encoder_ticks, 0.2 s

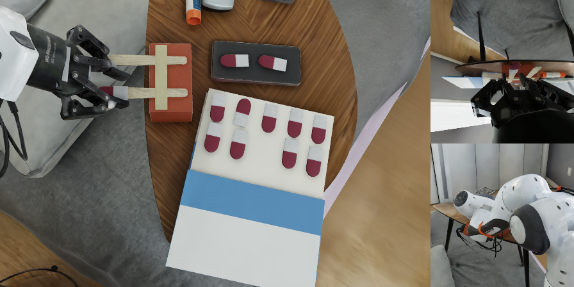R joints 130 -3 -152 -124 -53 134 97, 529 -323 52, 8 -63 -77, 99 13 0, 42. Camera 299 -480 629, 27 0 -96, 10 -99 3
3533,2013,318,643,1443,3570,3153,42

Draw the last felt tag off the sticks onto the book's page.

3530,2011,316,635,1440,3590,3157,42
